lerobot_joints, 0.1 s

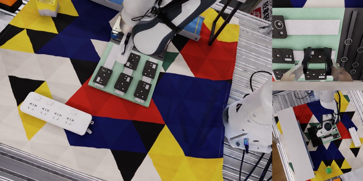R joints -9 19 -3 -141 2 159 31, 469 -101 43, 0 0 -100, 0 -100 0, 26. Camera 399 423 743, -1 -49 -87, -94 -30 18
{"j1.pos": -8.9, "j2.pos": 19.1, "j3.pos": -2.8, "j4.pos": -140.5, "j5.pos": 1.6, "j6.pos": 159.3, "j7.pos": 31.4, "grip.pos": 33}

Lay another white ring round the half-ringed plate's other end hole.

{"j1.pos": -9.1, "j2.pos": 17.7, "j3.pos": -2.8, "j4.pos": -141.5, "j5.pos": 2.2, "j6.pos": 159.1, "j7.pos": 30.1, "grip.pos": 34}
